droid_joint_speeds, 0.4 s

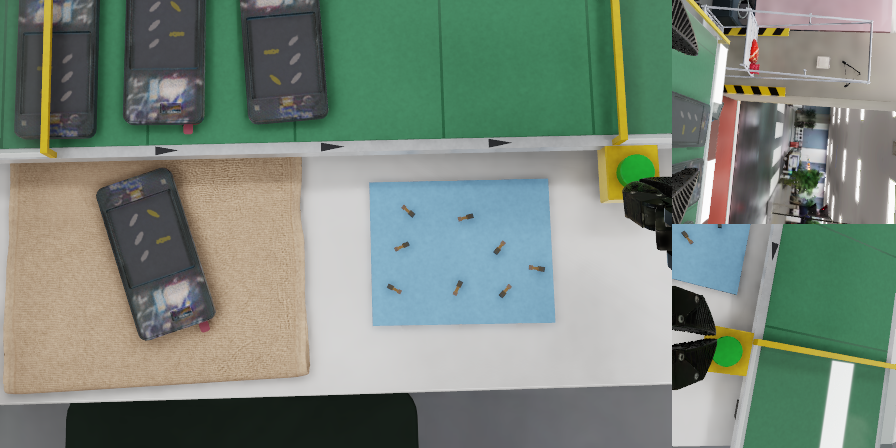R joints -11 -62 -2 -99 -51 75 13, 455 -488 97, 42 9 -90, 18 -98 -1, 4. L joints 21 19 8 -112 25 -2 5, 497 362 165, 100 9 -4, 9 -99 8, 95. Camera 341 -201 840, 12 2 -99, -2 -100 -3

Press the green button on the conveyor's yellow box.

[-0.02, -0.06, 0.07, 0.03, -0.08, -0.06, -0.03, 0.97, 0.00, 0.00, 0.00, 0.00, 0.00, 0.00, 0.00, 0.00]
